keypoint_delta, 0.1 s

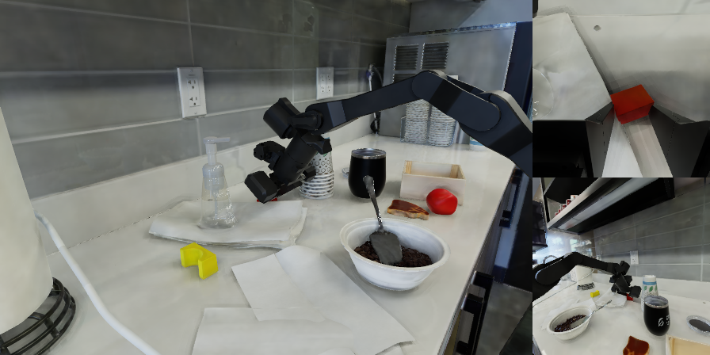R -1 275 684, -44 81 39, 66 0 75, 37. Camera 302, -1 31 95, 100 3 0

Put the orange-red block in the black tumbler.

R502488498503500503497500496
